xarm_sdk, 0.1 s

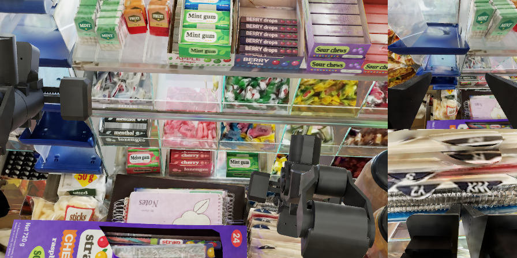R 337 -254 94, 37 -7 -93, 18 98 0, 0. L 349 200 437, 76 -3 -64, -2 -100 2, 86. Camera -121 -65 1061, 54 3 -84, 5 -100 0
right.set_servo_cartesian([337.5, -254.0, 94.2, -179.9, 22.2, 169.7])
right.set_gripper_position(0)
left.set_servo_cartesian([348.9, 200.5, 437.0, 178.3, -49.8, 0.3])
left.set_gripper_position(850)

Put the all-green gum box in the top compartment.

right.set_servo_cartesian([312.0, -254.0, 89.5, -180.2, 16.8, 168.8])
left.set_servo_cartesian([348.9, 200.5, 437.3, 178.3, -49.8, 0.3])
